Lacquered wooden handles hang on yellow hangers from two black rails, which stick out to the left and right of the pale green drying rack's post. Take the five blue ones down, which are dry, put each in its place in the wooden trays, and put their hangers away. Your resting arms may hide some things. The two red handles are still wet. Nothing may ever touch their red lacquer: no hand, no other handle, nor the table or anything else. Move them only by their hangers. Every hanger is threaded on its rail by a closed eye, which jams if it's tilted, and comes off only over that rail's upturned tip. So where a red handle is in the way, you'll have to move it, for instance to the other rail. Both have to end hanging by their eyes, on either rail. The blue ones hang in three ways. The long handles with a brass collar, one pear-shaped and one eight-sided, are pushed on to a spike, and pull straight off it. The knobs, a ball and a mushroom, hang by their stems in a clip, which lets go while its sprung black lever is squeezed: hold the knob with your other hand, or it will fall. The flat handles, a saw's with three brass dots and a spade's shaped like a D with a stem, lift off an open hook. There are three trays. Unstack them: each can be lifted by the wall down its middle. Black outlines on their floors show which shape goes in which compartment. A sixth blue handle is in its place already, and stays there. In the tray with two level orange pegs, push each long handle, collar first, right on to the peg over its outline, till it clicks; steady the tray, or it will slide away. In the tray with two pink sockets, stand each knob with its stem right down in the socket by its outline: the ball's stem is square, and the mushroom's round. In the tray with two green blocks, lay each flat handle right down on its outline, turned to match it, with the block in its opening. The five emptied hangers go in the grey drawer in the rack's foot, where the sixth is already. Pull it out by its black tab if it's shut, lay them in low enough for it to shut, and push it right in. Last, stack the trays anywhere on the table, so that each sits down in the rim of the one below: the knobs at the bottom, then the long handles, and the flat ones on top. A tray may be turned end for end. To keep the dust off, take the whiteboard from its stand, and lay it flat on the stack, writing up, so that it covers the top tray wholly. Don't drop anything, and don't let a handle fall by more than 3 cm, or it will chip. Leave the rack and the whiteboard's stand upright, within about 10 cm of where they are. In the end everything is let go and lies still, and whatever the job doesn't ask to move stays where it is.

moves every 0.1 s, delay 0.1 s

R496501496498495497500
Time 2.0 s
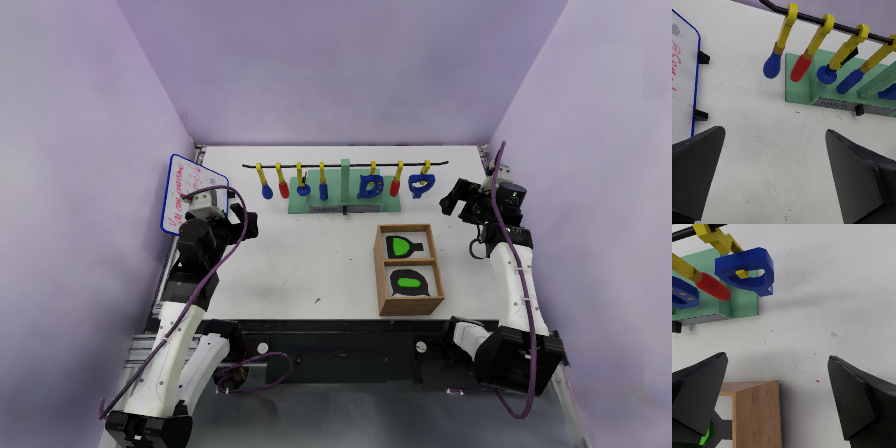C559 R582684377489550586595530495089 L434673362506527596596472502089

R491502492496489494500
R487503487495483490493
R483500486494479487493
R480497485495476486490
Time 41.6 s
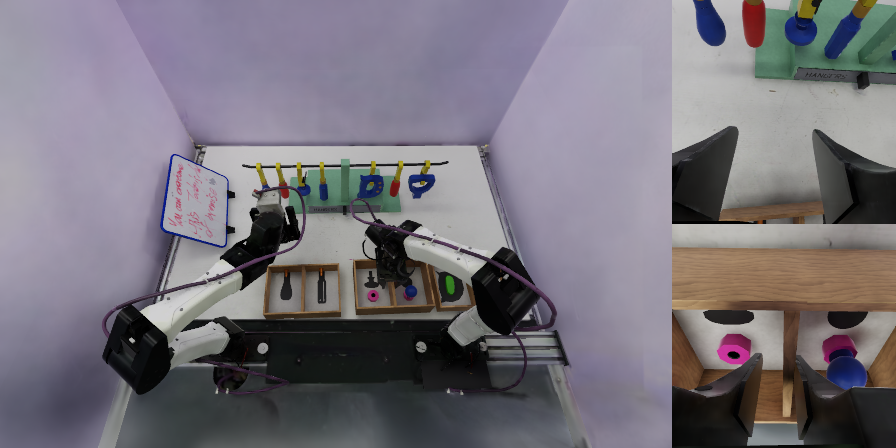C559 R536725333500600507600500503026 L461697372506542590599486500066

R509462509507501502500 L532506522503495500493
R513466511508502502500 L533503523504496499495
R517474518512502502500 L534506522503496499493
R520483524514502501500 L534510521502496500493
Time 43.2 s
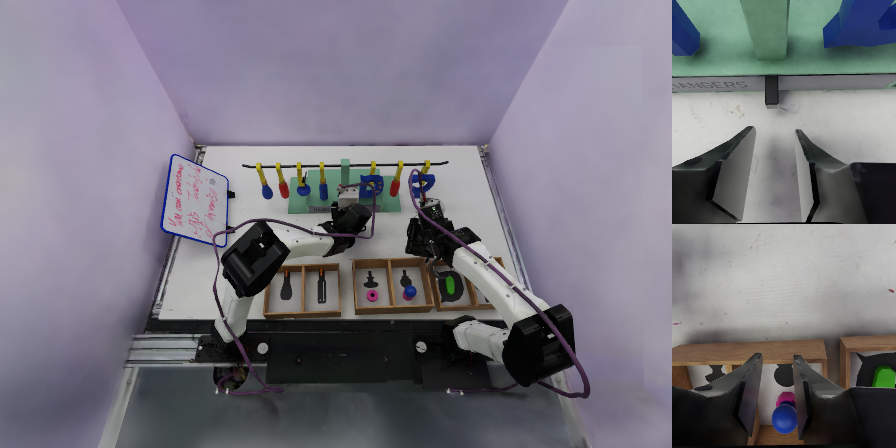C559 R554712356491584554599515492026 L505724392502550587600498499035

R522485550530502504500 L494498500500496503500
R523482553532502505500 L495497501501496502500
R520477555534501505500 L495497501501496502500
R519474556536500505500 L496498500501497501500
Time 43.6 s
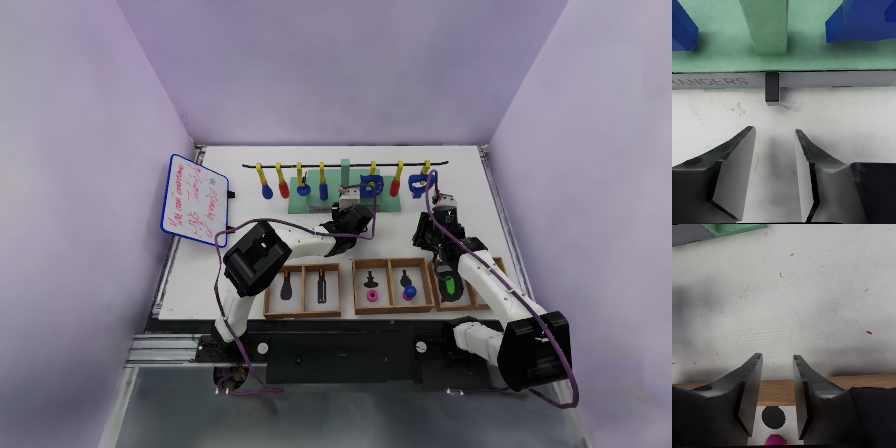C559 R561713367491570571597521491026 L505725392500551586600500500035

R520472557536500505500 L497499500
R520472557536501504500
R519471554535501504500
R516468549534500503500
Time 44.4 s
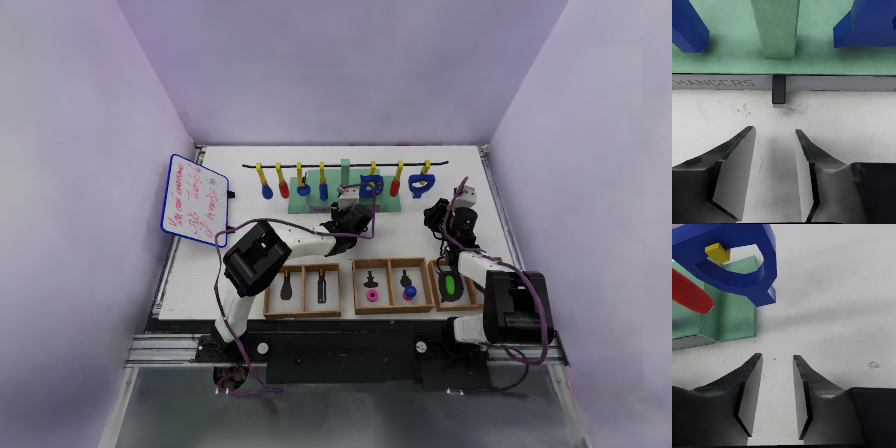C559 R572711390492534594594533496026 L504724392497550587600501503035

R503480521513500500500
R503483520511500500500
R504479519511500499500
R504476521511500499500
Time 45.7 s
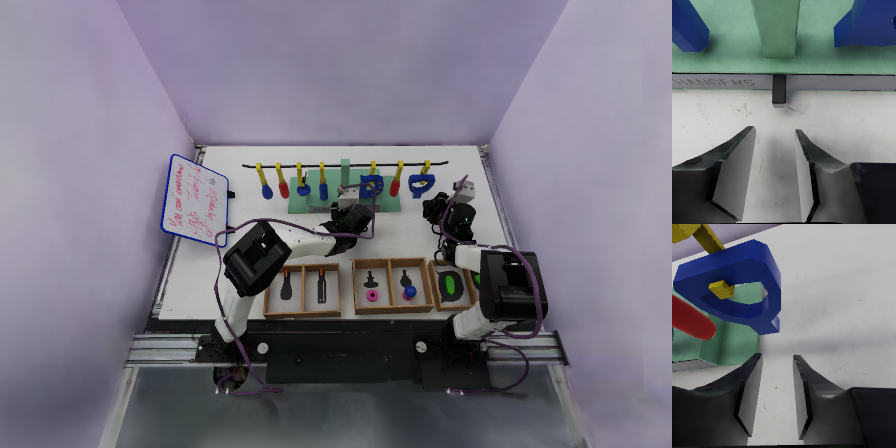C559 R572710398491526596594534500026 L504724392497550586600501503035

R502487506505500500500
R502495503
R501500500
hold
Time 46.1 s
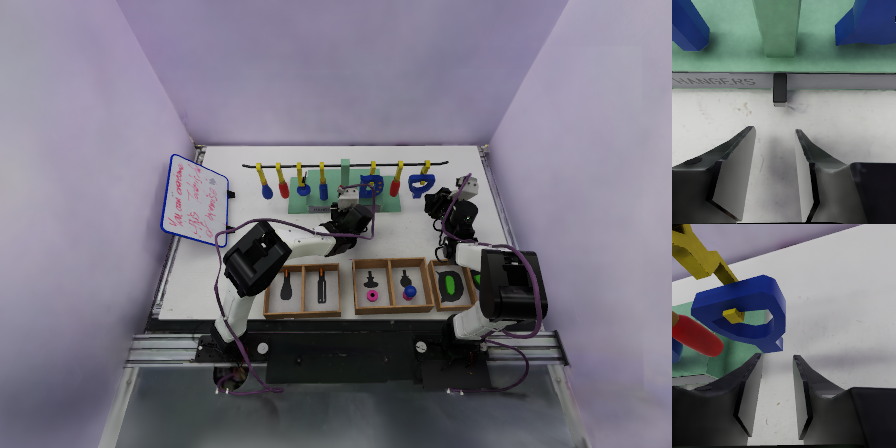C559 R573705400492519598594534501026 L504725392497550586600501503035

R498502499
R498502499
R499502499
R499502499
R499502499
R499502499
R499502499
R499502499
R500502499 L501503506
R500502499 L501507513
R500502499 L502510519500500501494
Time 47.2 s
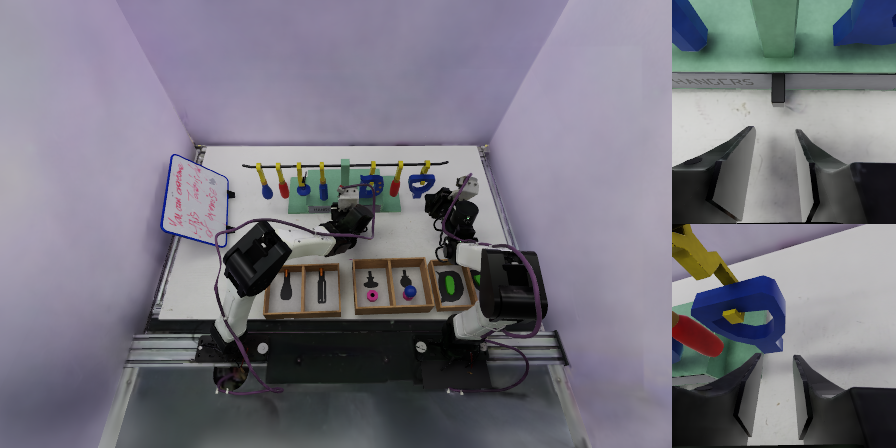C559 R573705400491519598594534502026 L504725392498550586600500502035

L503514524500500501494
L502514529500500501493
L501511532
L500505526
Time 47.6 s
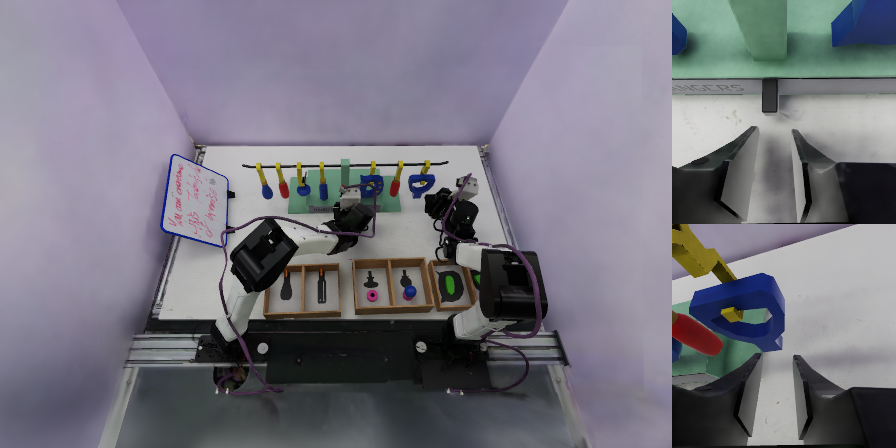C559 R573706400491520598594534501026 L505729396498551586600501501028

L501501518
L501498512
L501498510
L501498510
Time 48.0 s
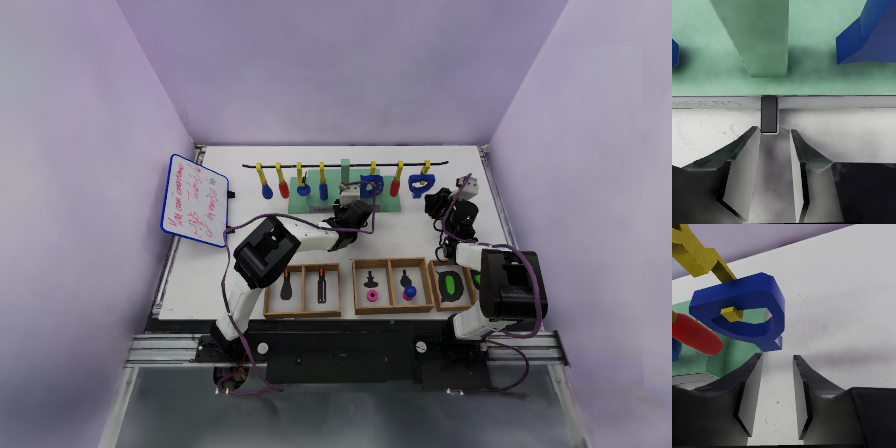C559 R573706400491520598594534501026 L505730399498551586600501501027

L500498510
L500499509501499500474
L498500506500499500474
L500501504500500500483
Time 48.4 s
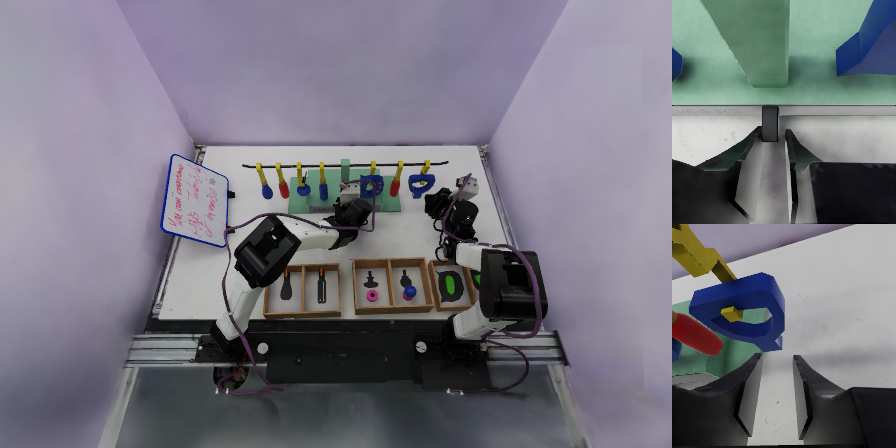C559 R573706400491520598594534501026 L505730400497550586600502502015

L504501502500501499489
L504501502500501499489
L504500502500501499489
L504501491496501499490
L505501480492501498490
L504502469487501498490
L504502458483501499490
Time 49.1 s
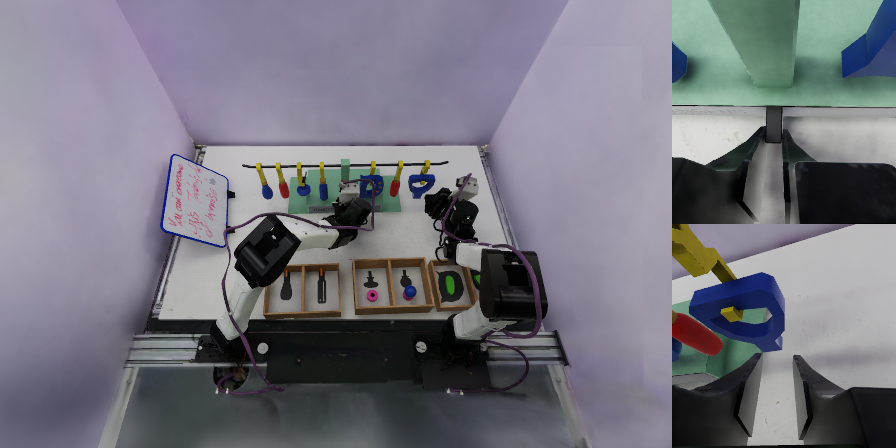C559 R573706400491520598594534501026 L504730400496551586600502503012

L501503450477501500490
L502503444473502501490
L502503441470502501490
L501503439469502501490
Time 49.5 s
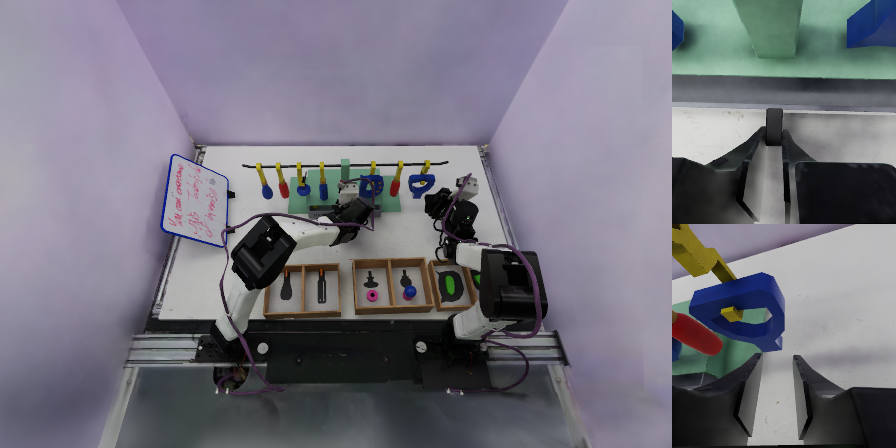C559 R573706400491520598594534501026 L504730394496563577600501504012

L501502438473502501490
L501502439477502500490
L501501442481502500490
L501501452485502500490
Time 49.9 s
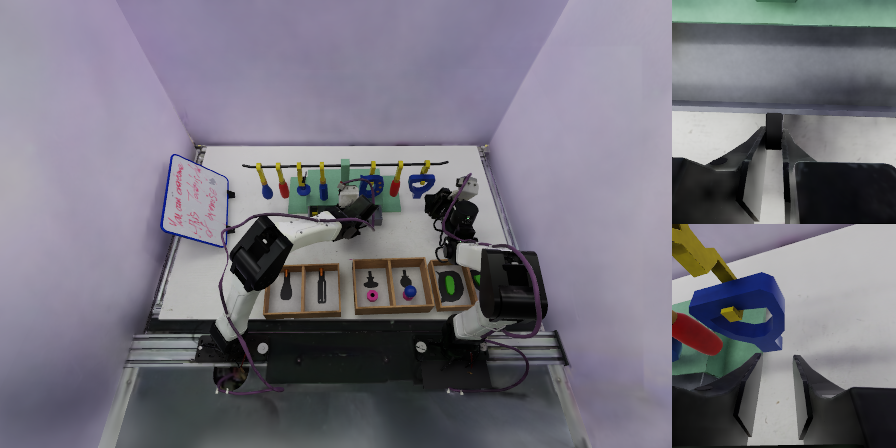C559 R573706400491520598594534501026 L504731385496576565600501504012

L501501457488502500490
L501500460490502500490
L501500461490502500490
L501501461491502500490
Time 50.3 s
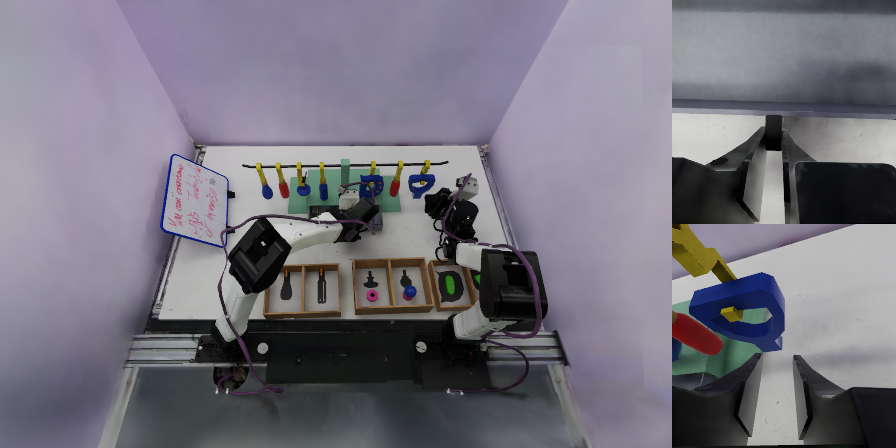C559 R573706400491520598594534501026 L505731380496580560600502504012

L501500462491502500490
L501500462491502500490
L501500463492502500490
L501500467492502500490
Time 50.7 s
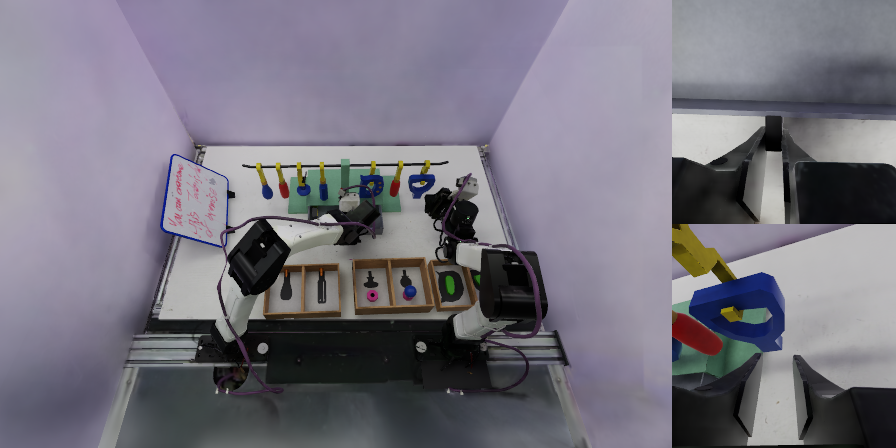C559 R573706400491520598594534501026 L505731377496581558600502504012

L501500469493502499490
L501500472493502499490
L501500473493502499490
L501500474494502499490
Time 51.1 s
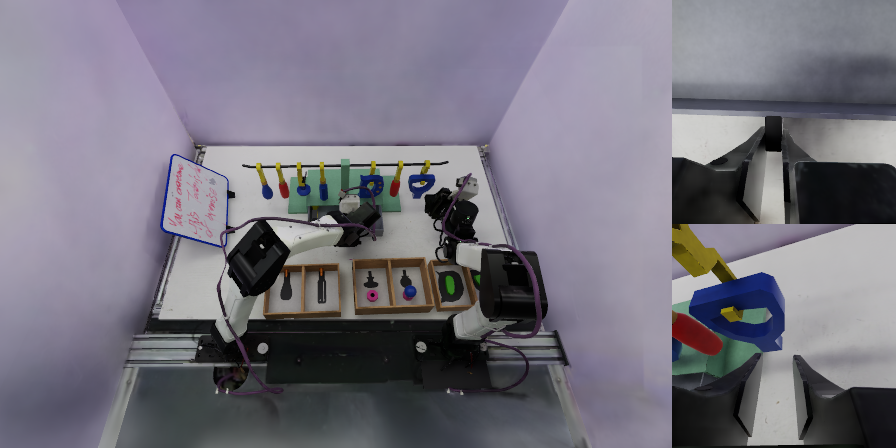C559 R573706400491520598594534501026 L505731375496582558600502504012

L501500474494502499490
L501500476494502499490
L501500484495501500490
L500500493
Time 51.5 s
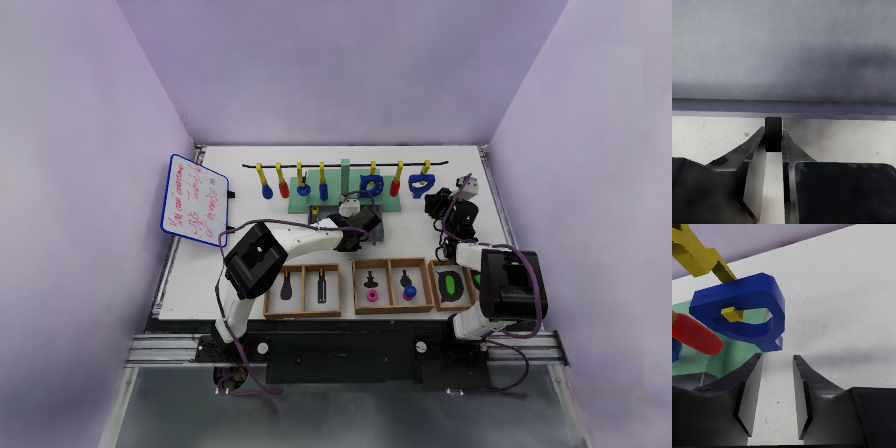C559 R573706400491520598594534501026 L505731370497584554600502503012

hold
hold
hold
L500499502
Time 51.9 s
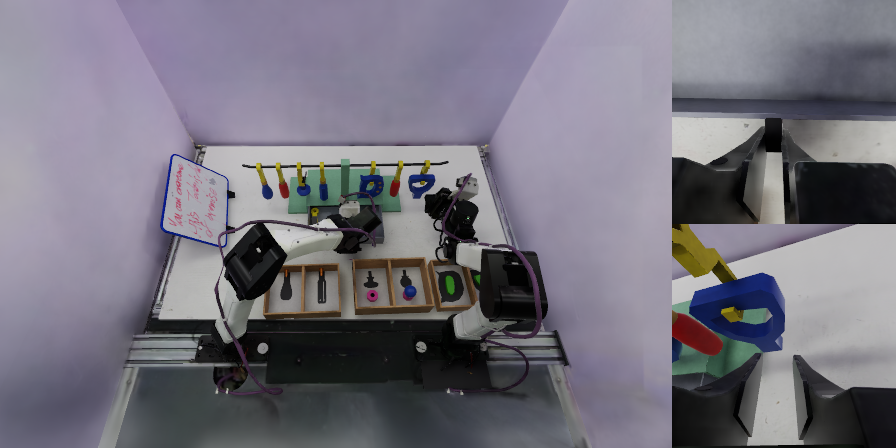C559 R573706400491520598594534501026 L505731368497585552600501503012

L500499502
L501499502
L501499502
L501499502
L501499503
L501499503
L501499503
L501499504
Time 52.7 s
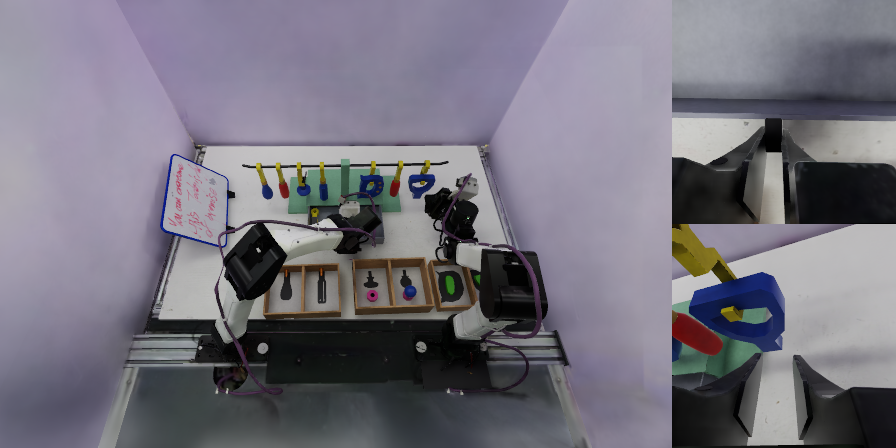C559 R573706400491520598594534501026 L505731368497586551600501503012

L501499504
L501499504
R495508502501501494507 L501500504502500500515
R490516504501501488507 L501500503502500500515
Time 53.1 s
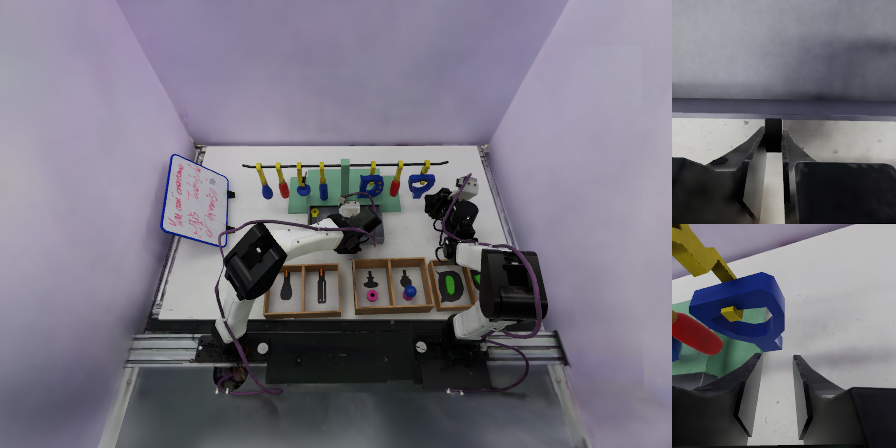C559 R573706400491520598594534501027 L505731368497586551600502502012

R486525506501501480511 L501500503502500499514
R486532508500501475506 L498502503
R491531509501503474509 L495488503
R495526509503504474505 L495473501
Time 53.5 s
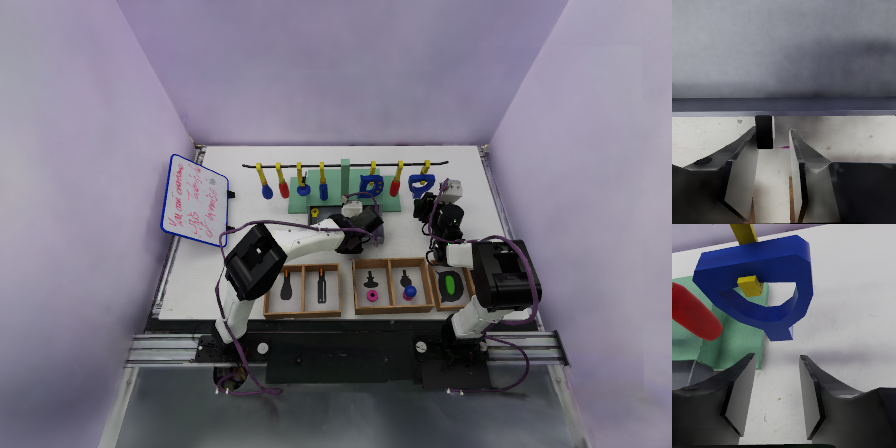C559 R566713400491523597598520505038 L507730367499586552600501500026

R500514508504504481500 L496473500
R505505506504504487500 L488462503505499500500
R509497505504504492500 L479456506509498500500
R508496504503504495500 L475453508510498500500
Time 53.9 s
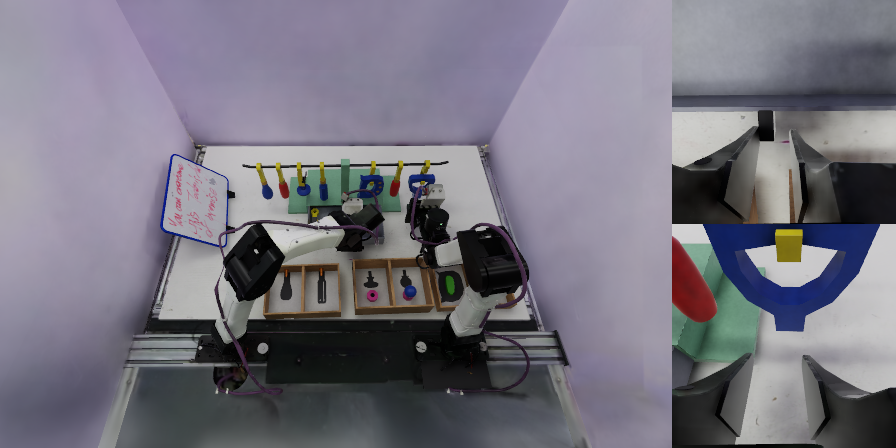C559 R564719401494523597600504505042 L507725368499585552600501500026

R506500503501503496500 L463459512514498501500
R505501502501503497500 L451473515517497504500
R504501502501502498500 L446486517516496506500
R503502502 L448485523519496504500
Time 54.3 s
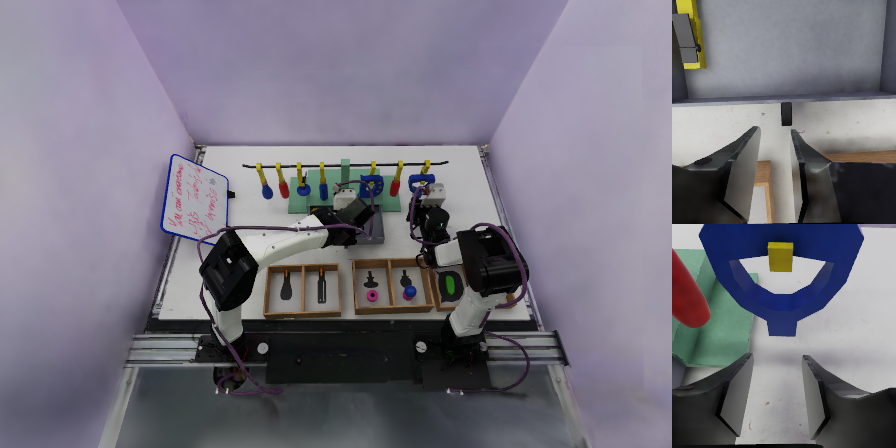C559 R565718402497521598600501503042 L500714369502579561600498498026

R501502501 L453479528522496502500
L457478526522496501500
L456474527523496501506
L456473528524497500506
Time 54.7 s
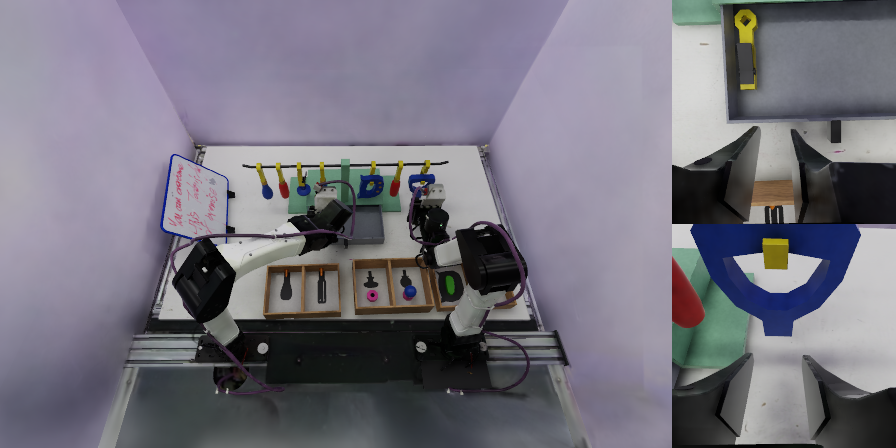C559 R566719402498521598600500502042 L487710373500569572600501499027

L457477526522497501505
L455476526523496501500
L457474527524497500500
L459477523522497500500
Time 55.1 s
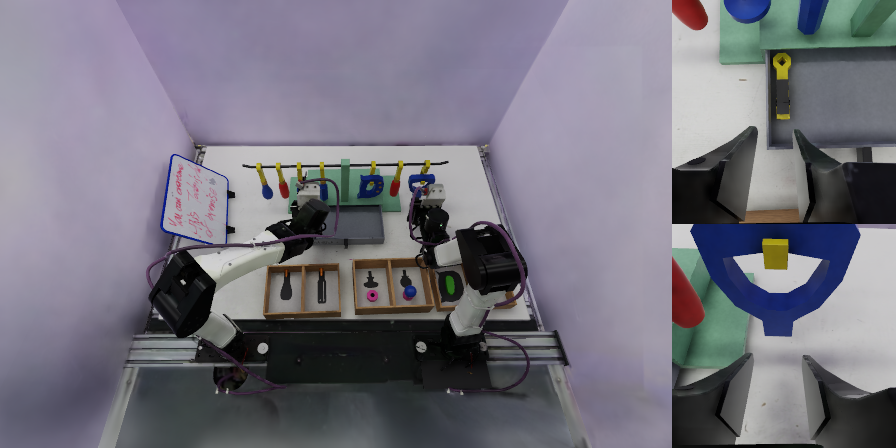C559 R566719402498521598600500502042 L476705378500555583600501499032

L457475523523497500500
L459472524524498499500
L463475521522499499500
L462474521522500499505
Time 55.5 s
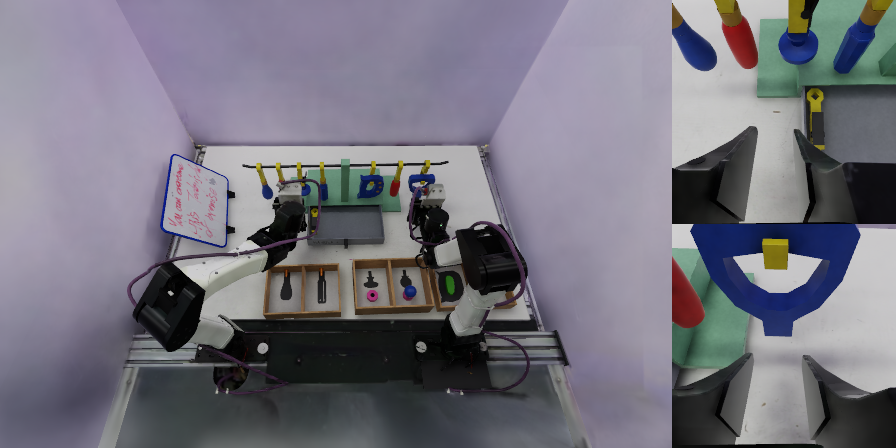C559 R566719402498521598600500502042 L465701383498541591600502501032

L464472520523501498505
L466473518522501498500
L467473517522501498500
L471472516521502498500
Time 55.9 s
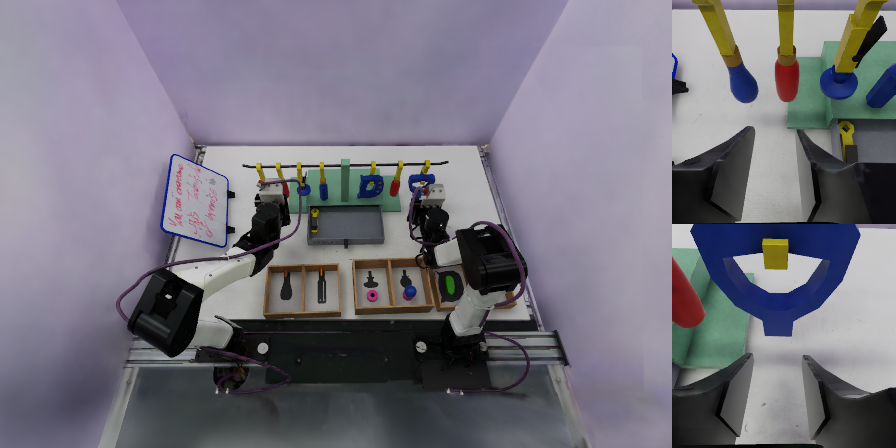C559 R566719402498521598600500502042 L451697389495523597600503505036

L474475514519503499500
L477480512517503499500
L487488507512503499500
L493494508508503500500
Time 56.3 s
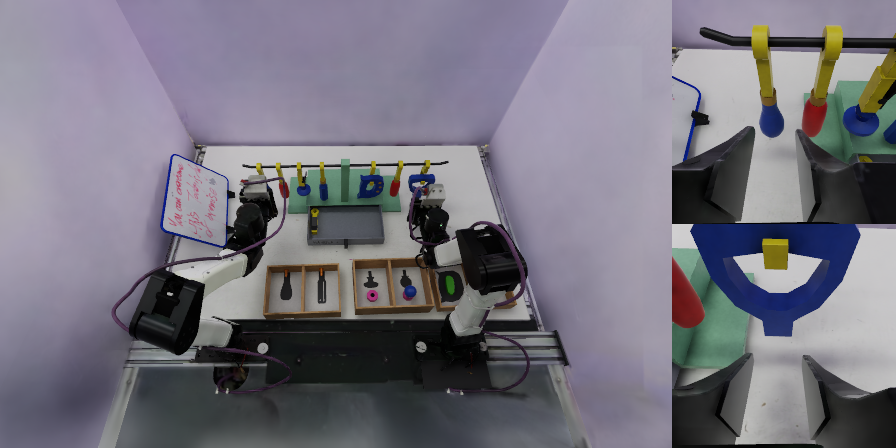C559 R566719402498521598600500502042 L443690394495507600600501505036

L497497509505502500500
L495499510504501500500
L494498511503500499500
L494493512504500498500
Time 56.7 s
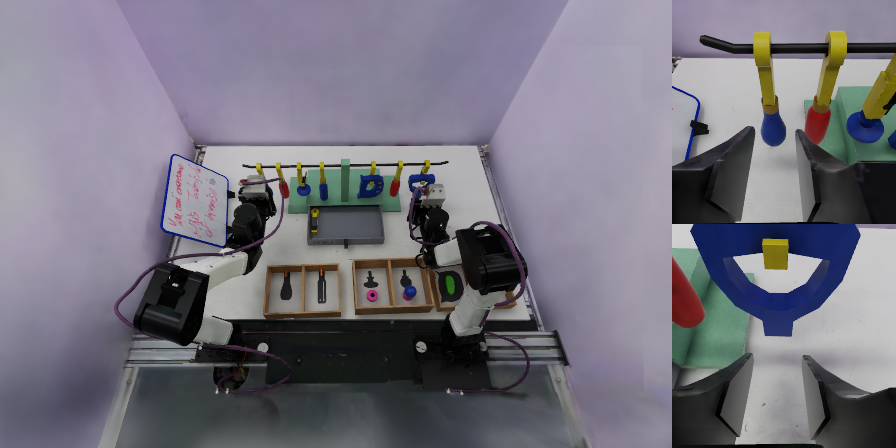C559 R566719402498521598600500502042 L442691396497505600600502503036

L495488513505500498500
L495488513506500498500
L495490511505500498500
L495492507504500499500
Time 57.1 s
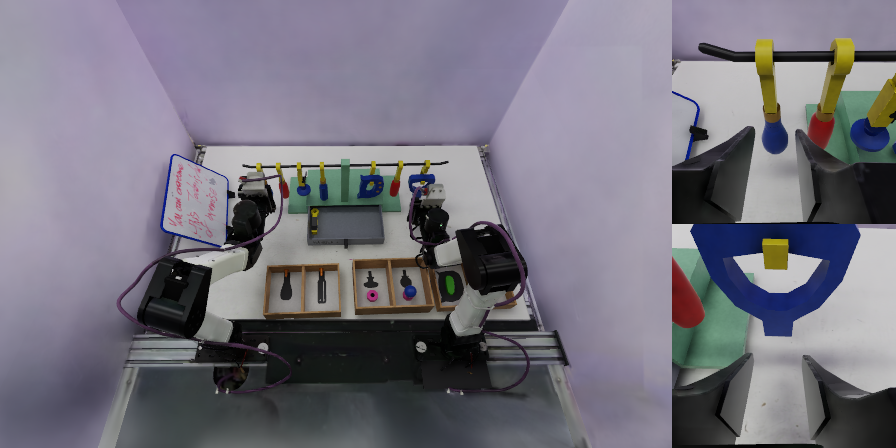C559 R566719402498521598600500502042 L442691399497504600600502503036

L496491505504500499500
L496490504504500498500
L496491504504500498500
L496491503504500498500
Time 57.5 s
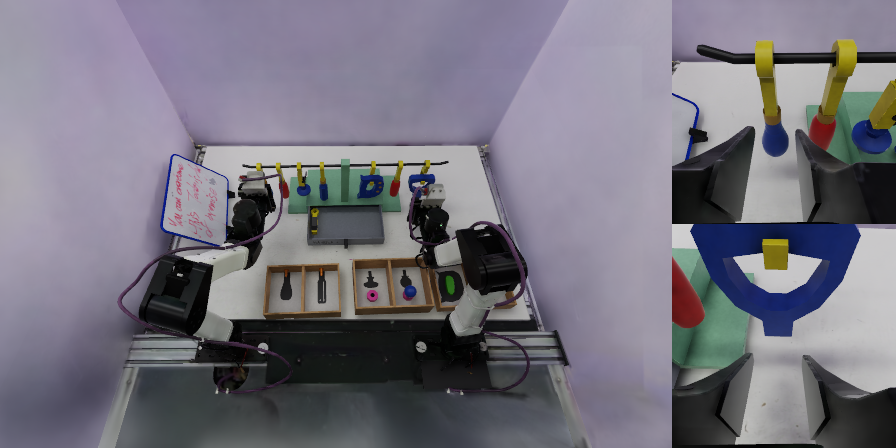C559 R566719402498521598600500502042 L441691400497504600600502503036

L497492503504500498500
L499495502
L500498501
hold
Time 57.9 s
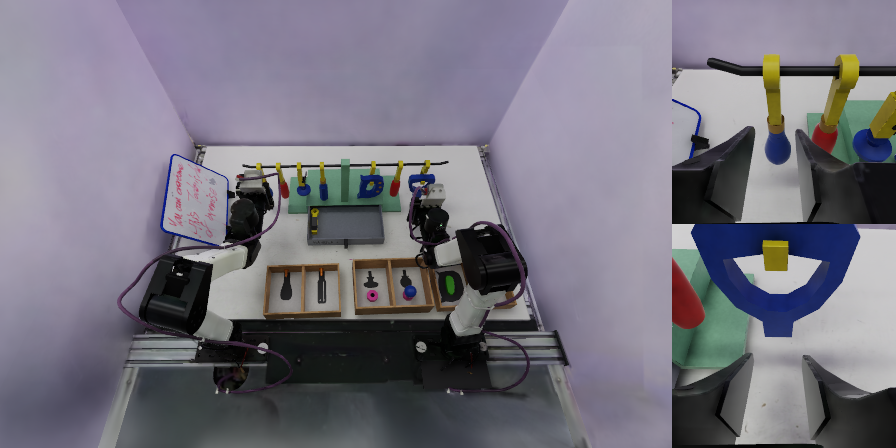C559 R566718402498521598600500502042 L440688400497500600600501503036

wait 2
L500502499
L500502499
L500502499
L500502499
L500502499
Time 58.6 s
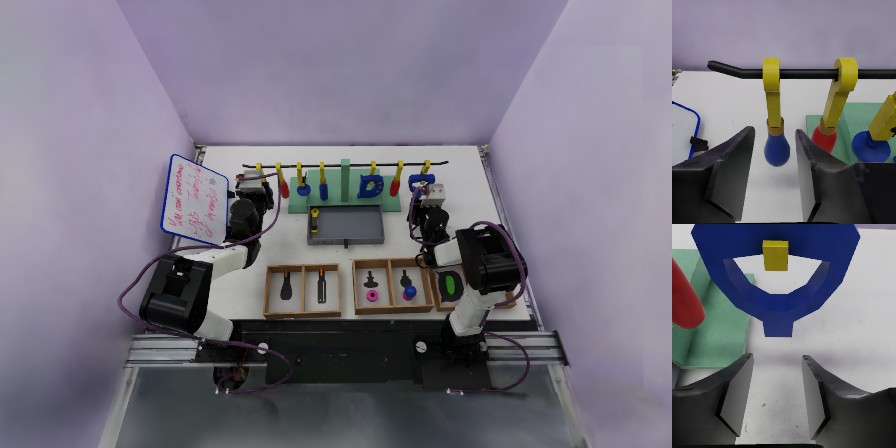C559 R566718402498521598600500502042 L440688401497499600600501503036

L500502499
R500501508501500500500 L500502499
R499500516503500499500 L499502499
R499502520 L499502499
R499506519 L499502499
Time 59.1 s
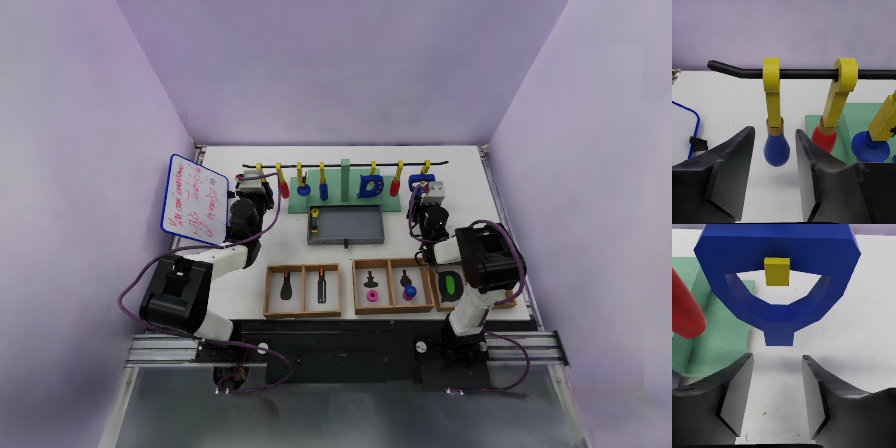C559 R565718405498519598600500502042 L440688401497499600600500503036

R500505516 L500502499
R501502515 L499502499
R502502511 L499502499
R502504505 L499502500
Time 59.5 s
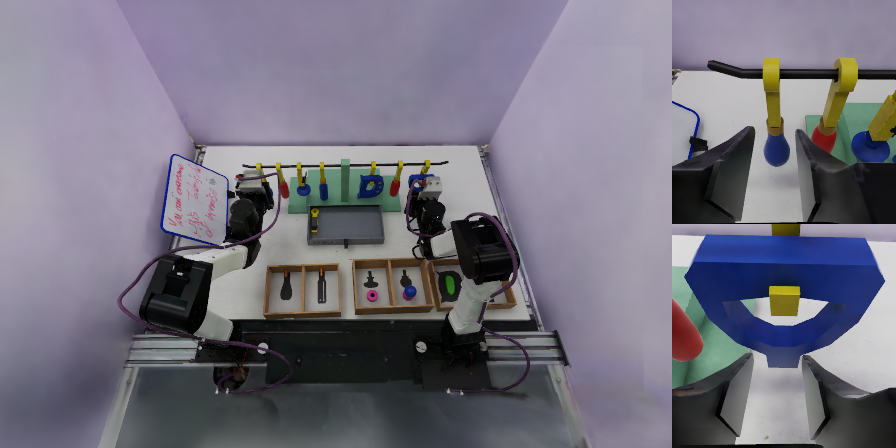C559 R564718410498518598600501502042 L440688401497499600600500503036

R504506501 L500502500
R504506500
R504506500
R504506500
R503505500500500499460
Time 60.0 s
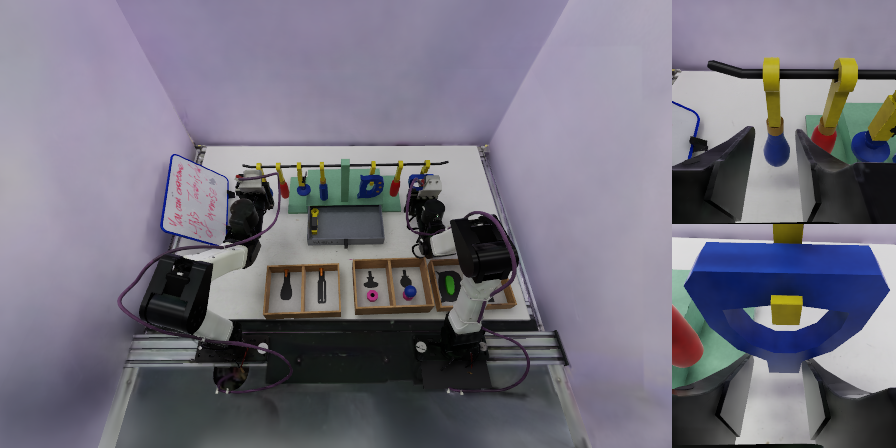C559 R564718411498518598600501502042 L440688401497499600600500503037

R502502500501500499460
R501499500501500499470
R500499500501500500475
R500499499500500500475
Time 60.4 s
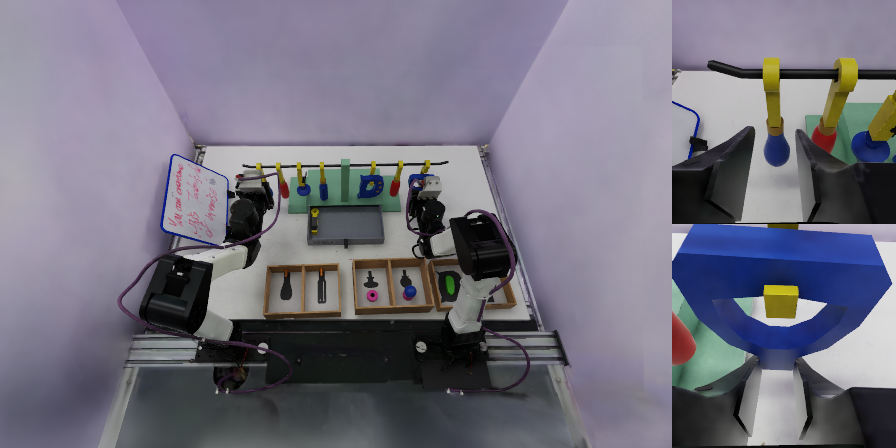C559 R565719411498518598600500502026 L440688401497499600600500503037

R500499499500500500475
R500494499
R500489499
R500484499
R500479499
R500480500
R500485501
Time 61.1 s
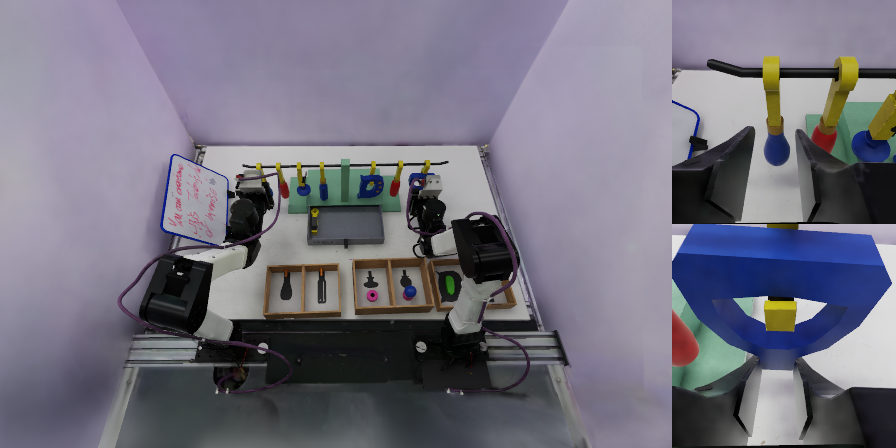C559 R565717411498518598600499502026 L440688401497500600600500503037

R500491501
R500494501
R500493501
R500492502
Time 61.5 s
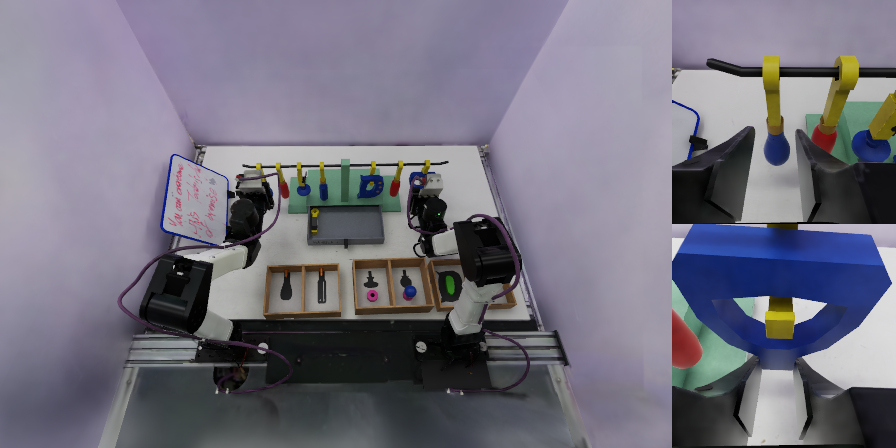C559 R565716411498519598600499502026 L440688401497500600600500503037

R500491502
R500492502
R500495500
hold
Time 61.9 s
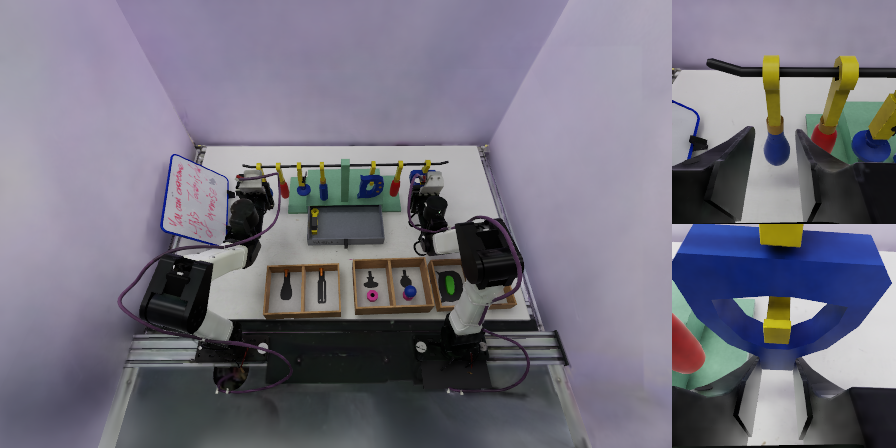C559 R565714411498518598600499502026 L440688401497500600600500503037

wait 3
R500500497
R500500494
R500500491
R500500488
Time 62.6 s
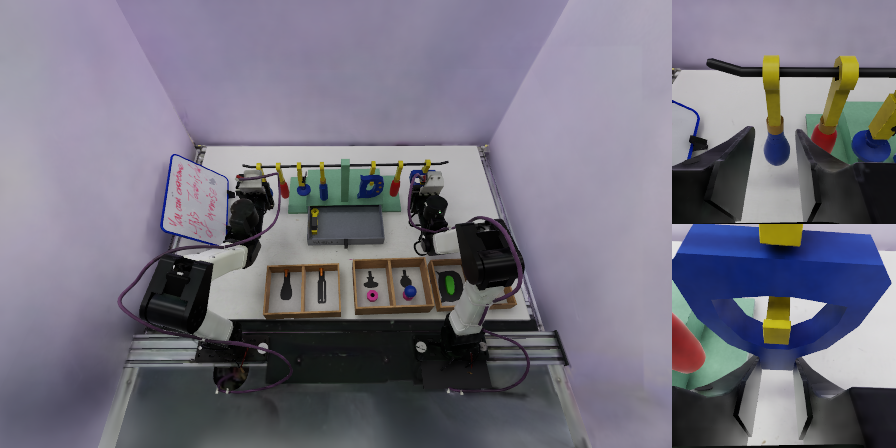C559 R565714411498519598600499502026 L440688401497500600600500503037

R499500485
R499500485
R499499485
R498501485
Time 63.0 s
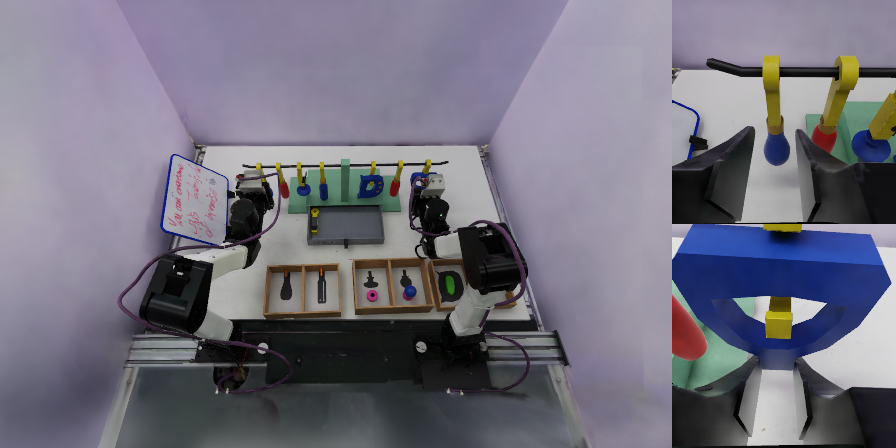C559 R565714408498519598600499502026 L440688401497500600600500503037

R498502488
R498503488
R499503488
R499503487
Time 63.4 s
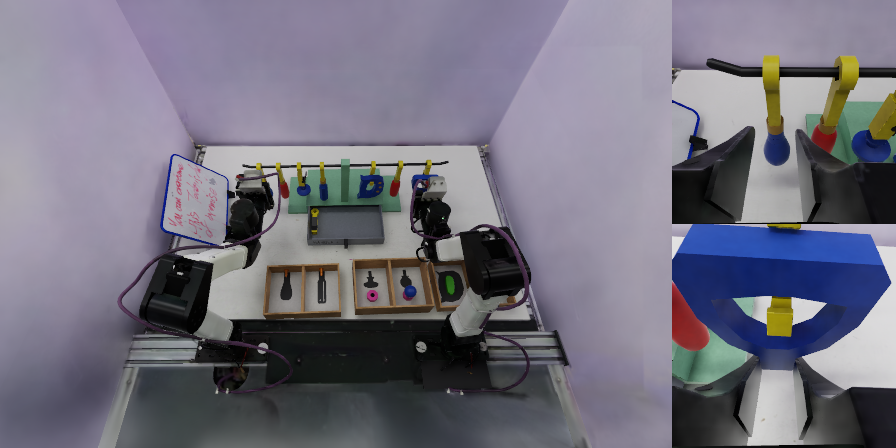C559 R566713405498519598600499502026 L440689401497500600600500503037

R499503487
R498503490
R498504492
R498504494
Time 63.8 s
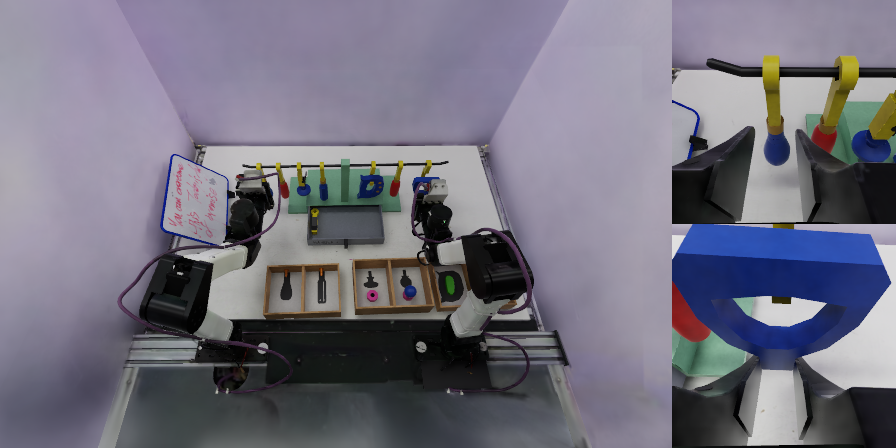C559 R566713403498518598600499502026 L440689401497500600600500503037

R498505495
R498505495
R498504496
R499502498
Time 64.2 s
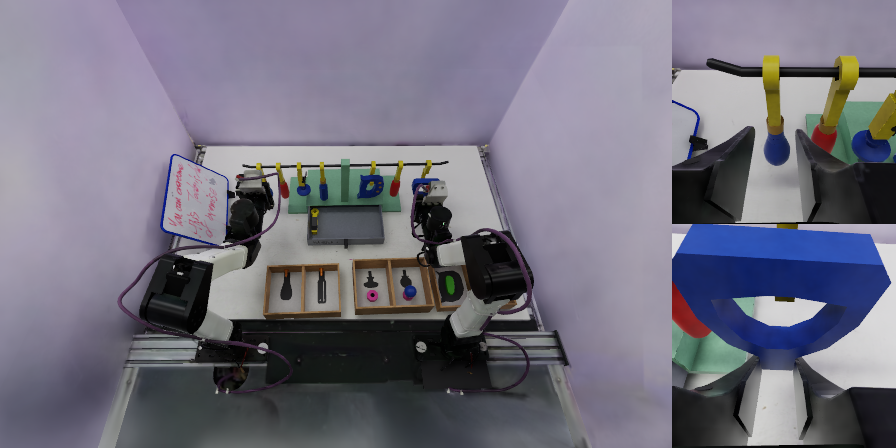C559 R566713402497518598600499503026 L440689401497500600600500503037

hold
R501502500
R501503500
R500503499
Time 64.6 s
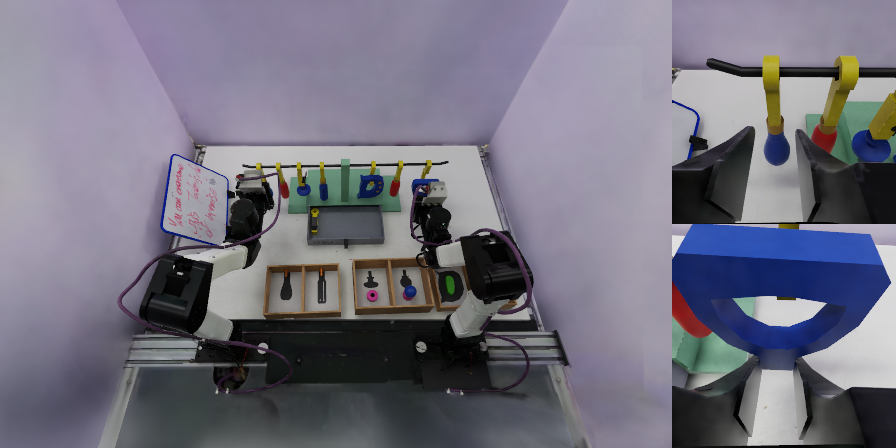C559 R566713402498517598600499502026 L440689401497500600600500503037

R500504499
R500504499
R500503500
R500503500
R500503500
R503503485497500500490
R506503470494500500490
R505502472495500500490
R511495472490499500490
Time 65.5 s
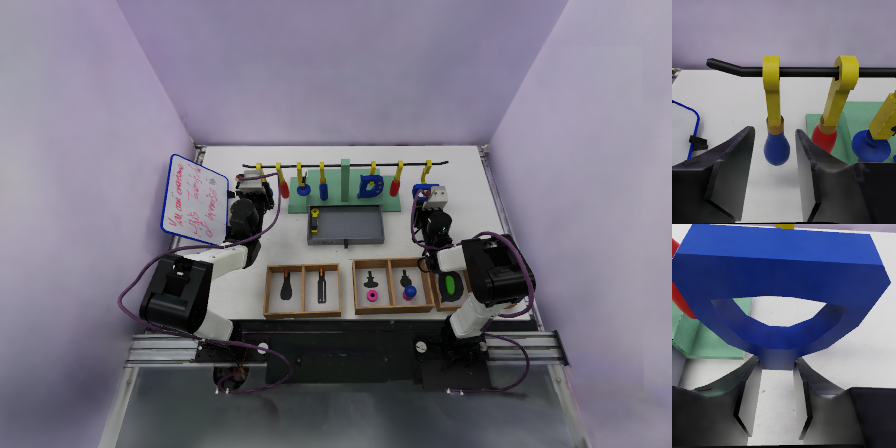C559 R566715396498521598600499502026 L440689401497500600600500503037

R516498472483499500490
R523508462474499500490
R526511457469499500490
R523517455466497500490
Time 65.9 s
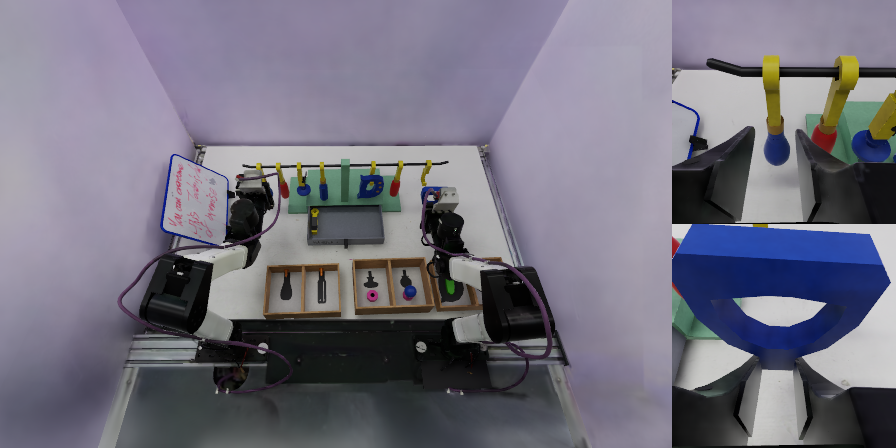C559 R572710389500529596600499500026 L440689401497500600600500503037

R520521453463496500490
R519522450462495500490
R519520447463495500490
R519516446464494501490
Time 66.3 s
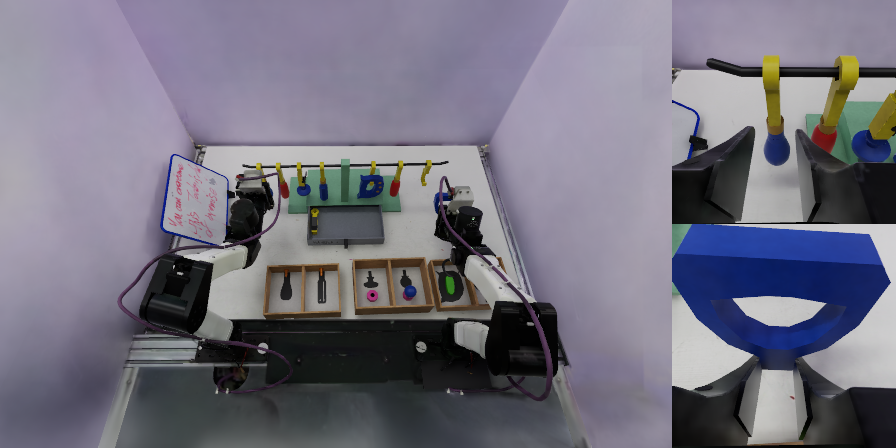C559 R581712378502554584600499498026 L440689401497500600600500503037

R519513444465494501490
R518509444465494501490
R517507444466494502490
R516508443466494502490
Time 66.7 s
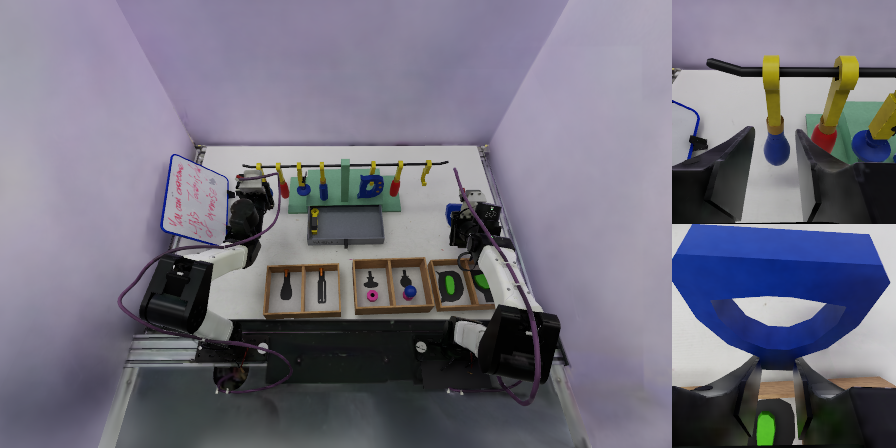C559 R590713366503575566600497499026 L440689401497500600600500503037

R516509441465494503490
R516507441465494503490
R516504442466494504490
R517501442466495504490
